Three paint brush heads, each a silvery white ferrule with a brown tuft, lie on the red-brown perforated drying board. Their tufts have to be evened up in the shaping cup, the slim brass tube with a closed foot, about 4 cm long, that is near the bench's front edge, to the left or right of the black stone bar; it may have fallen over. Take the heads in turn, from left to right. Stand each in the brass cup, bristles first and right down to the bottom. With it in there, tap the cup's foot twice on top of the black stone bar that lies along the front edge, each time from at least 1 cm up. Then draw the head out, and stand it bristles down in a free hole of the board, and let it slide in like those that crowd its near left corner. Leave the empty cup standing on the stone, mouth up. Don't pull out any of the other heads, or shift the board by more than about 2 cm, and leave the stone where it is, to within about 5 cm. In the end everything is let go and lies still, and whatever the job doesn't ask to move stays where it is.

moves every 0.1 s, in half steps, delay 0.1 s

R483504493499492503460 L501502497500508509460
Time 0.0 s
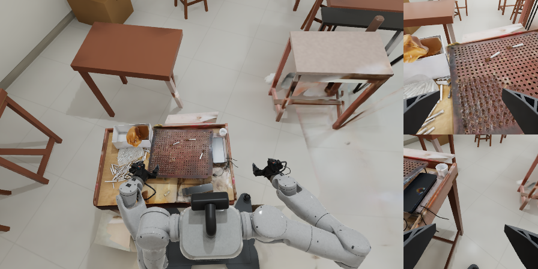C561 R576807373473560575595502532089e626728265 L423804369515559579598504479090e442792248

R465508488500482504460 L502504495501516520460
R432520473499470507467 L507512488499536540466
R405528459500462509487 L511518481498552556485
R388532452500462509500 L512526474498558561494
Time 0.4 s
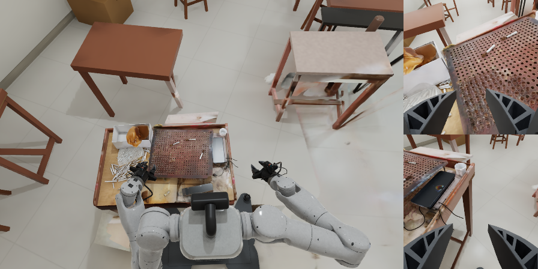C561 R568808371462559571590505544046e627728266 L423804368516560578592519466048e437789245

R385534451500464509500 L517530470499562563500
R377534448502468508500 L517532465499564563500
R377534448501472506500 L518532465500566560500
R376534444501472506500 L518534463501566557500
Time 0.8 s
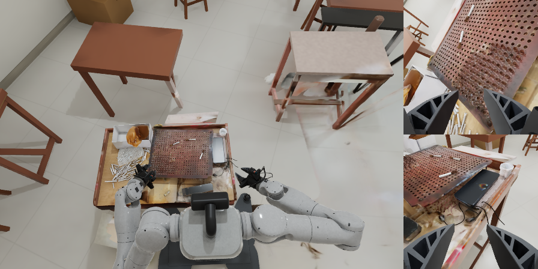C561 R542815360440554559574509567043e628731282 L426810362521569570543557430043e420777238

R377532446504474505500 L519536462503568556500
R378534443504478503500 L520538459504570554500
R376532444504478503500 L522538458503570552500
R376532444507478501500 L522538458504572549500
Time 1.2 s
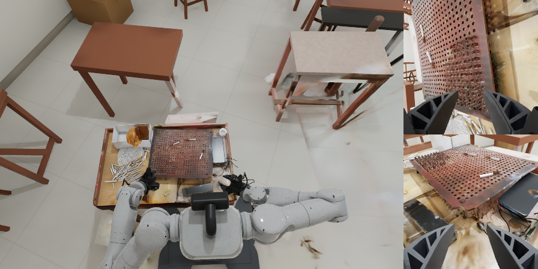C561 R517822350430551551562508578043e623739306 L430816355523576561479565427043e409765236

R377532446509480500500 L525536459505574547500
R382528448509480500500 L520536459506574544500
R388526452511480499500 L520536459507576543500
R423518468506486499500 L519536460506576541500
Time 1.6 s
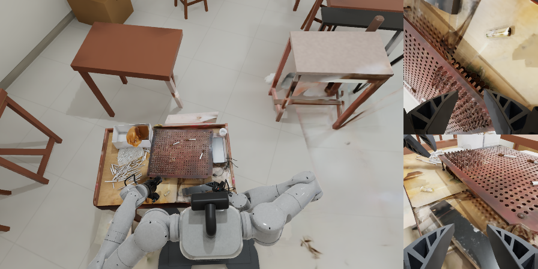C561 R494828340424548544551502586043e609752326 L434823348527581552424551459043e402755237

R453508480504492500500 L520536459506578539500
R482504495 L518534463509580538500
R494502496 L518532463507580534500
L514530464507580534500e453436560
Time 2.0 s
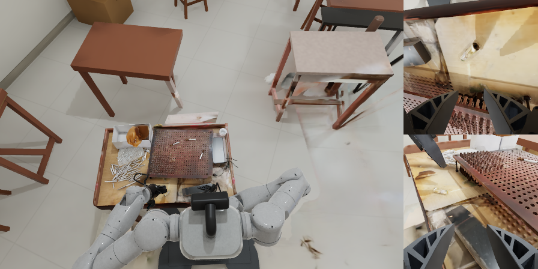C561 R485830336422547541547500588043e601758331 L438829341530586542405526515043e394746243

L512526470511582532500
L510524471508574525500
L508520474506564522500
L504512485504540513500e494500516
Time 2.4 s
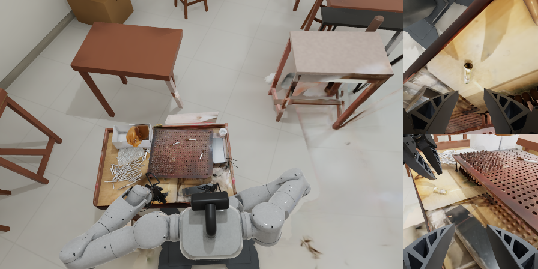C561 R485830337422547541547499588043e601758331 L441833336532589532425504565043e387736253

L503508492501518506500e503516496
L499502503
hold
hold
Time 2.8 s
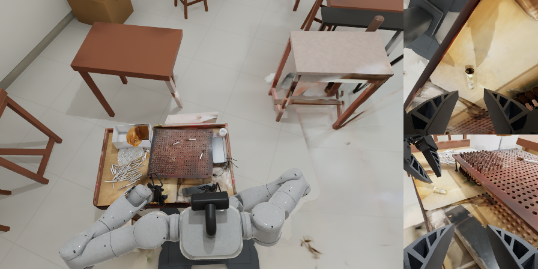C561 R485830337422547541547499588043e601759331 L441834335532590529434499575043e386736255

hold
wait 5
L500504500500498500489
L502510499500496500489
L503520501500492500494
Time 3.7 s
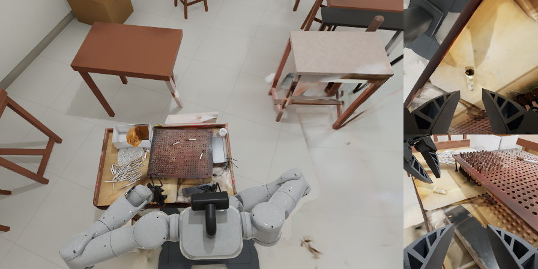C561 R485830337422547541547499588043e601759331 L441835335532590529433500574036e386737255

L504528503498490501500e499518512
L504526503e498516514
L503520510
L502516508
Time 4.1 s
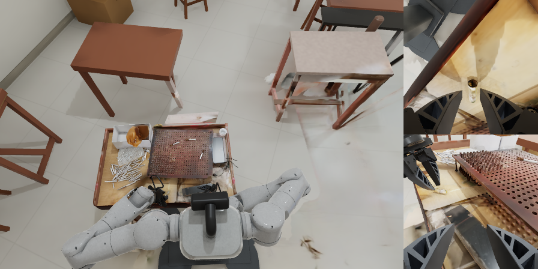C561 R485830337422547541547499588043e601759331 L441841335530591529429500571033e386739257

L500512504
L500506504
L499506503
hold
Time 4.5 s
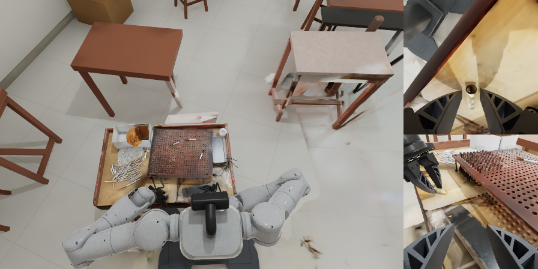C561 R485830337422547541547499588043e601759331 L441843335530591529429500571033e385739260

hold
hold
hold
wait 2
L500500500500500500467
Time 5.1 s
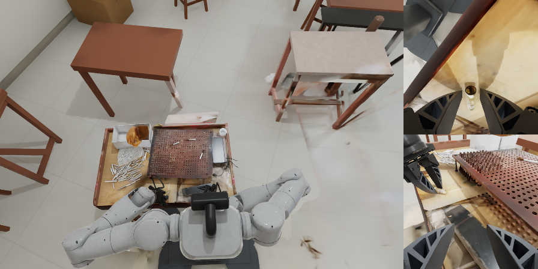C561 R485830337422547541547499588043e601759331 L441844335530591530429500571033e385738261

L500500500500500500467
L500500500500500500482
L500500500500500500489
L500500500500500500489
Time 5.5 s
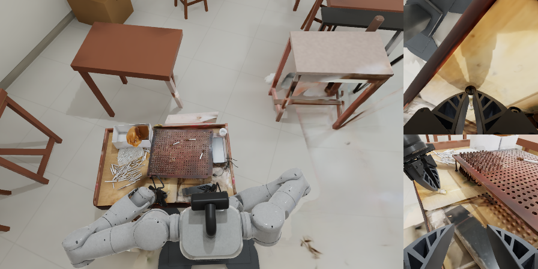C561 R485830337422547541547499588043e601759331 L441844335530591530430500571012e385739260

L500500500500500500489
L500494500
L500488500499498498490
L509480500495482489490
L513476500490468480490
L524480504486448467490
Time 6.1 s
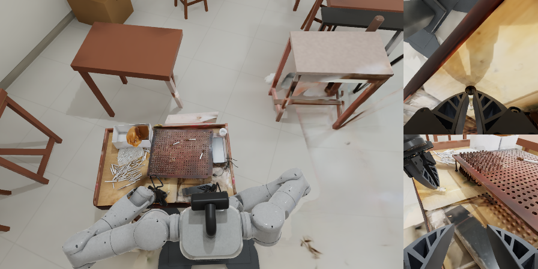C561 R485830337422547541547499588043e601759331 L442841335532590529424506565012e387741256

L530484508480432459490
L536486510476430454490
L540484514475430452490e544556457
L544484514470430452490e540548472
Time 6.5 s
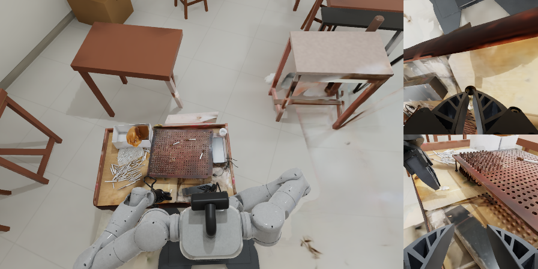C561 R485830337422547541547499588043e601759331 L449838336544584532410539520012e395752244

L546486507466436452490
L549484510465438450490
L551484513463438451490e530532488
L553484513461440450490e517522499
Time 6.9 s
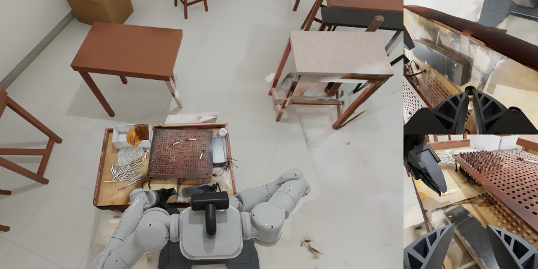C561 R485830337422547541547499588043e601759331 L458835337556575536434566465012e404762239

L551486504456446450490
L550486507455446448490
L548484508453448449490
L546486507451452448490
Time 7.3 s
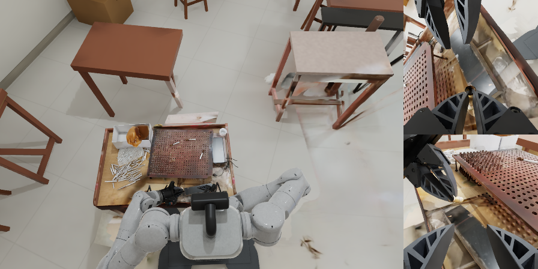C561 R485830337422547541547499588043e601759331 L469832339566565538483562424012e409767239

L544486508451454448490
L537488509447456450490
L537488507446458448490
L526498508459468460490
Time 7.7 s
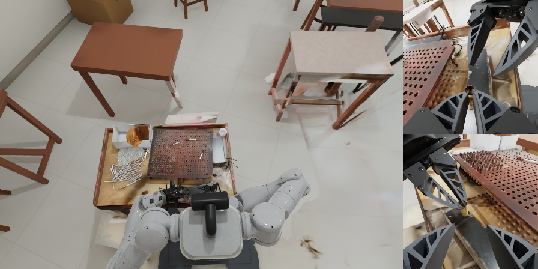C561 R485830337422547541547499588043e601759331 L477830339575553539530524408012e415773238

L518510505470478470490
L509516505483488484490
L504518503496496495490
L501512502
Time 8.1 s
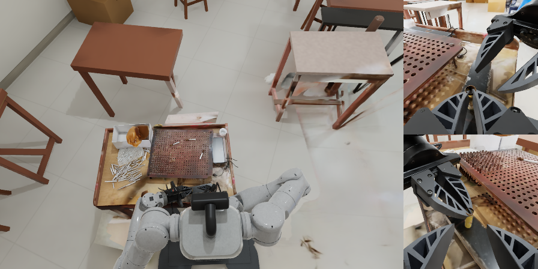C561 R485830337422547541547499588043e601759331 L480832340579547540545500411012e420777238

L501508502
L500504504
hold
hold
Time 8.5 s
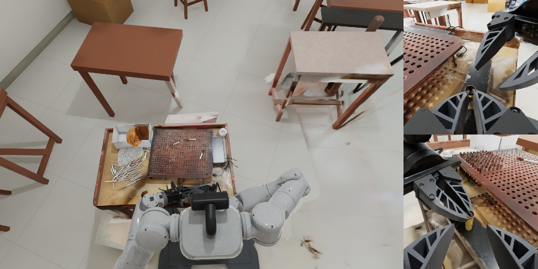C561 R485830337422547541547499588043e601759331 L480833340579546540545500411012e420778239

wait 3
L500502500500500500527
L499502498500500500527
L500498500500500500520
L503496501500500500505
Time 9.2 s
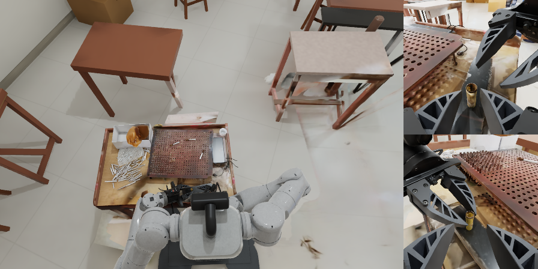C561 R485830337422547541547499588043e601759331 L480834340579547540545500411035e420778239

L496494497
L488492494
L474478488
L465466482
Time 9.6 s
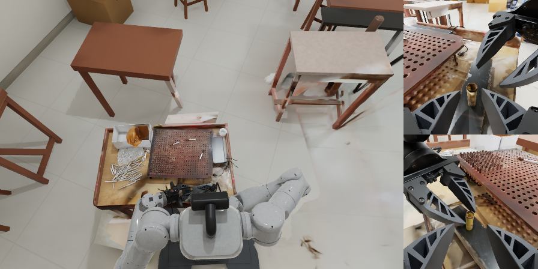C561 R485830337422547541547499588043e601759331 L479833340579546540546500411037e420777238

L461460506493502514500
L462458532488502526500
L469454579488504539500
L473464610482506546500
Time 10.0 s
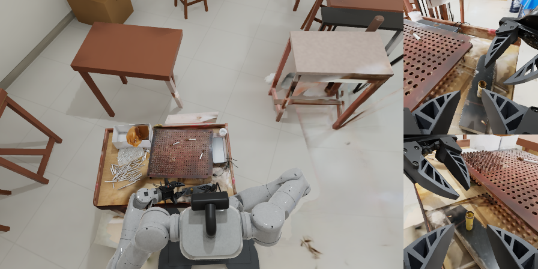C561 R485830337422547541547499588043e601759331 L471826343572560536546497412037e413774243

L477462633488508544500
L471466643489508543500
L469470643489506541500
L467468649490504540500
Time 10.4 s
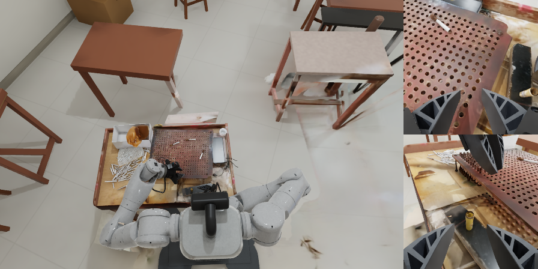C561 R485830337422547541547499588043e601759331 L466823362554581523544497410037e402777274

L469468652489504541500
L472468651487504542505
L474474645486506544500
L478480639482506546500e599390670
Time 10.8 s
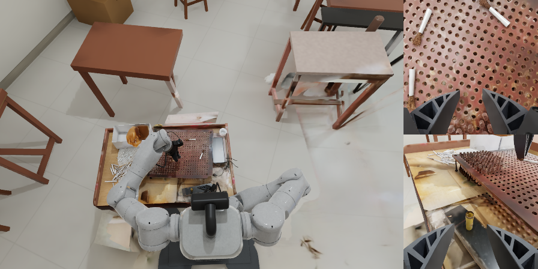C561 R485830337422547541547499588043e601759331 L458822392523597509541498409040e408765316

L486486611483504539500e607394635
L486484587488502535500
L495488545494500520500
L507490514
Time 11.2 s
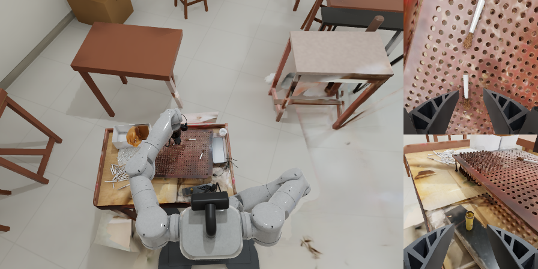C561 R485830337422547541547499588043e601759331 L454821412497600497539498408041e427748340

hold
hold
hold
hold
R495502503500500500493 L497508499499500498486
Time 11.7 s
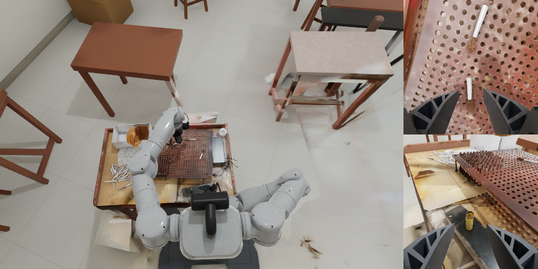C561 R485830337422547541547499588043e600759331 L455820412496600497539499408041e430747342

R489506505500500500493 L497518499499500498486
R478514510 L497536499499498498492
R471520514499500503500 L499546498
R471520514 L501542497e507504501
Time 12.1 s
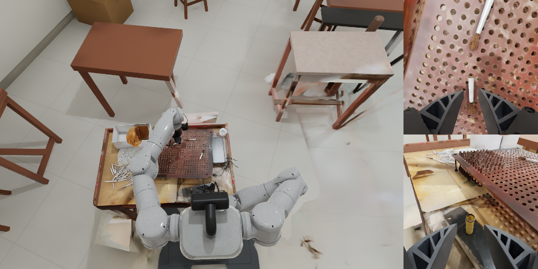C561 R482832338422547542547500588036e598760332 L454825413496600496540498408029e430749342

R475520512 L504532498e504496503
R482512509 L496514502
R488506503 L501506502
R494504501
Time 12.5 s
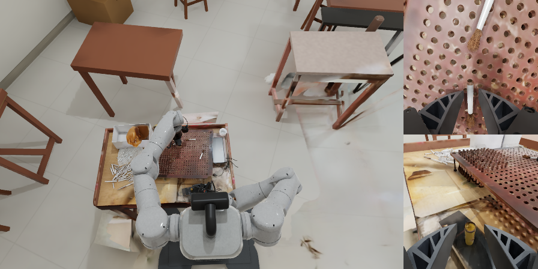C561 R478835341422546542547500588036e594763334 L454830412497600496541497409029e431749342

hold
hold
hold
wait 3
R500500500500500500464 L500500500500500500471
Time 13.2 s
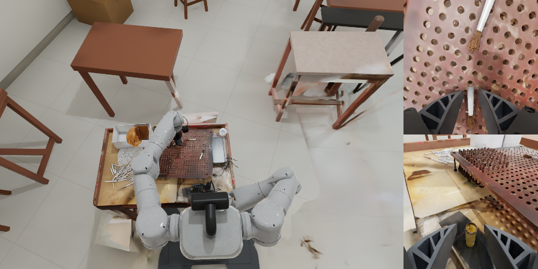C561 R477835341421546541547500588036e593764334 L454831412497600496540498408029e432749342

R500500500500500500464 L500500500500500500471
R500500500500500500479 L500500500500500500485
R500500500500500500489 L500500500500500500495
R500500500500500500490 L500500500500500500495
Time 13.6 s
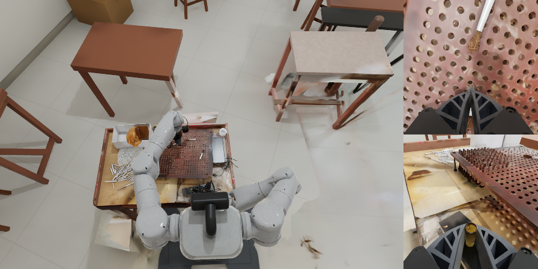C561 R477835341421546541547500588011e593764334 L454831412497600496540498408006e431749342

R500500500500500500490 L500500500500500500495
R500496500 L499492498501500497495
R500492500 L501486497
R500482500 L507464477509498482495
R500474504 L515444457517496465495
R501478506 L511440426524496453495
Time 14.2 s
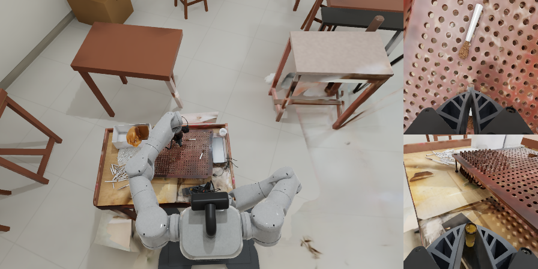C561 R477834340421546541546501589011e593763334 L457827411503600499540498408006e426750339

R501486506 L520446402528496447495e360540352
R502494504 L523460381525496446495e385542333
R502496504 L522470374522496449495
L525480371520496453495
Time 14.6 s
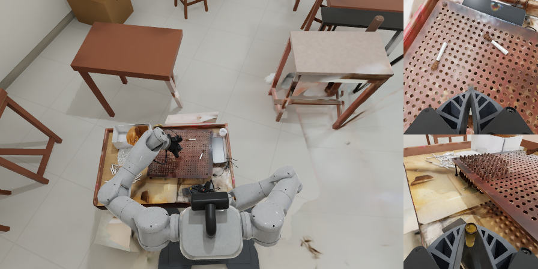C561 R477831340421546541546501589011e594762334 L465812392545587522542501409006e398757309

L527486367518496454495
L526492365516498455495
L526498364515498457495
L528510360515498453495e466342461
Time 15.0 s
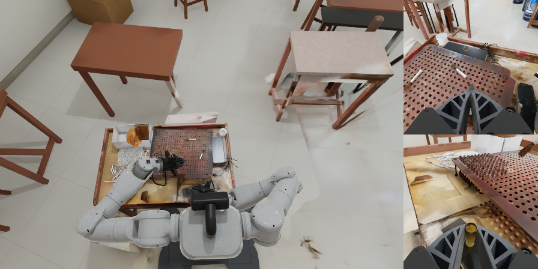C561 R477831341421546541546500589011e594762334 L472805372570561536544503410006e387752280

L535518350518500445495e484390499
L536532358518502440495e506516453
L531536374520500440495
L509546427505494464495
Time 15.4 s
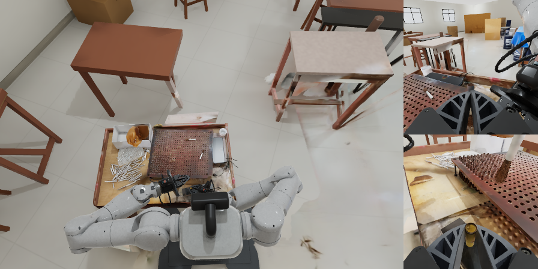C561 R477831341421546541547500589011e594762334 L479803350587524543543504410006e383737272

L507530477499496485495
L504508498
hold
hold
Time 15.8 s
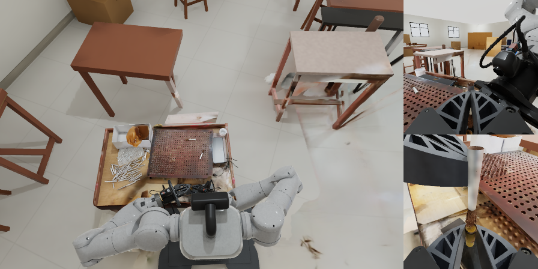C561 R477831341421546541547500589011e594762334 L480809340589508546546498411006e388751261

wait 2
L499504498504500500495
L499508498507500501495
L496516502
L492518506
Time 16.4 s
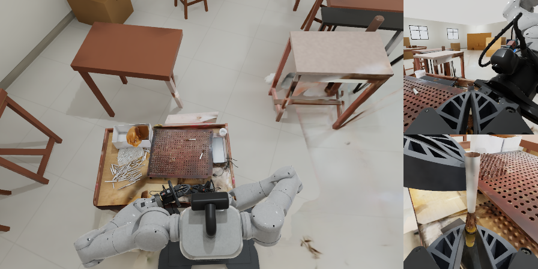C561 R477831341421546541547500589011e594762334 L480811340589507545545501411006e389753260

L495520504
L501522502
L502512499
hold
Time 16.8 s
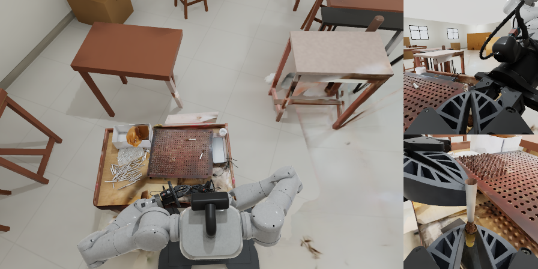C561 R477831341421546541547500589011e594762334 L480815340589507545545502411006e391756259

hold
hold
L499506503
L501512502
L500524500
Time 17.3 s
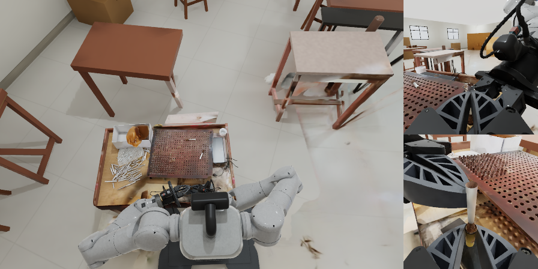C561 R477831341421546541547500589011e594762334 L480816340589507546546502411006e391758259

L500532500
L501524502
L501512502
L500504500500500500526
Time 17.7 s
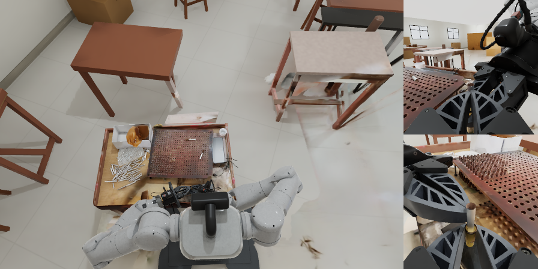C561 R477831341421546541547500588011e594762334 L480820340589507546546502411006e394761258

L500502500500500500526
R499514498 L500502500500500500518
R499526498
R499534498 L502500499497500504500
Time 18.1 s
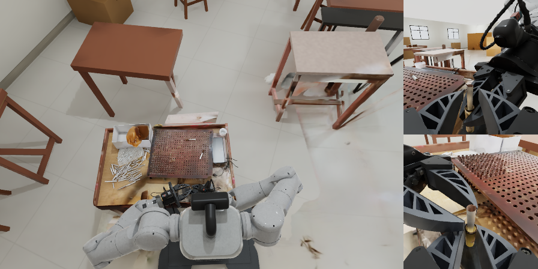C561 R477832342422546542547500588011e594762334 L480821340589507546546502411029e394762258

R498536496
R500522496 L500500500495500509500
R502514495 L499502503492500515500
R505486493 L502498499491502518500
